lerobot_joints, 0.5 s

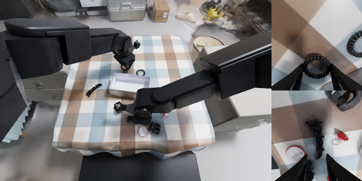R joints -65 14 116 -108 -63 -22 68, 371 -2 37, 0 0 -100, 99 -13 0, 36. L joints 68 -11 -100 46 80 -6 -64, 667 87 29, 2 0 -100, -71 -71 -1, 51. Torso joints 219. Base. Camera 216 24 545, 49 0 -87, 1 -100 0
{"right_j1.pos": -64.7, "right_j2.pos": 14.5, "right_j3.pos": 116.1, "right_j4.pos": -107.9, "right_j5.pos": -62.8, "right_j6.pos": -21.9, "right_j7.pos": 68.3, "right_grip.pos": 36, "left_j1.pos": 68.1, "left_j2.pos": -11.0, "left_j3.pos": -100.5, "left_j4.pos": 45.6, "left_j5.pos": 80.5, "left_j6.pos": -6.3, "left_j7.pos": -63.7, "left_grip.pos": 51, "t1.pos": 218.9, "forward.pos": 0.0, "left.pos": 0.0, "turn_left.pos": 0.0}

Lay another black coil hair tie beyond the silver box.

{"right_j1.pos": -61.7, "right_j2.pos": 14.9, "right_j3.pos": 115.4, "right_j4.pos": -105.2, "right_j5.pos": -61.5, "right_j6.pos": -21.9, "right_j7.pos": 67.6, "right_grip.pos": 38, "left_j1.pos": 67.8, "left_j2.pos": -10.7, "left_j3.pos": -100.6, "left_j4.pos": 44.6, "left_j5.pos": 80.4, "left_j6.pos": -7.0, "left_j7.pos": -63.4, "left_grip.pos": 64, "t1.pos": 218.9, "forward.pos": -0.1, "left.pos": 0.0, "turn_left.pos": 0.0}
